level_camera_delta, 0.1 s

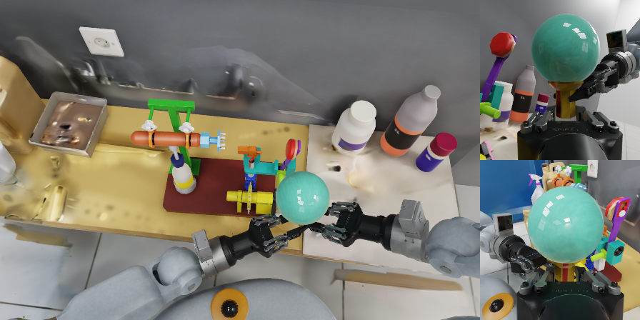R 141 790 274, -81 47 35, 44 9 90, 32. L 143 811 270, 93 -11 35, 32 -22 -92, 32. Camera 991, 0 89 46, 100 0 0

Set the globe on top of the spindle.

R496499497500499500512 L496500498499499499468
